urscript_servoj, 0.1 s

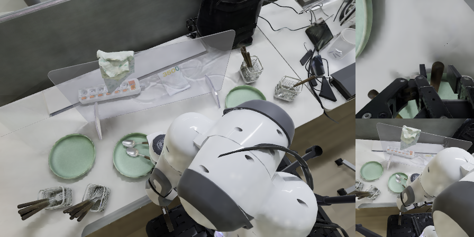R joints 13 16 10 -161 6 184 -23, 350 152 49, 8 7 -99, -63 78 0, 36. Camera 138 173 1039, 34 -17 -92, -45 -89 0
servoj([0.2270, 0.2876, 0.1792, -2.8112, 0.1069, 3.2169, -0.4050])
rq_move(153)

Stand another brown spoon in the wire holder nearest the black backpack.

servoj([0.2254, 0.2840, 0.1807, -2.8164, 0.1065, 3.2138, -0.4054])
rq_move(152)
